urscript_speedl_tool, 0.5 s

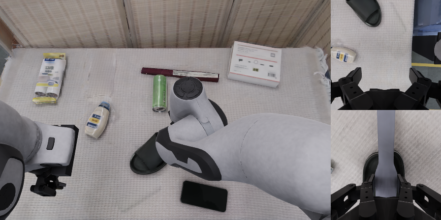R 52 804 267, 2 100 1, 64 -1 -77, 37. L -250 561 102, 2 100 -1, -1 -1 -100, 85. Camera 861, -1 92 40, 100 1 0

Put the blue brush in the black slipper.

speedl(in_tool([0.001, 0.000, 0.009, 0.00, 0.00, 0.00]), a=5) # right
rq_move(254) # right
speedl(in_tool([0.000, 0.000, 0.000, 0.00, 0.00, 0.00]), a=5) # left
rq_move(0) # left
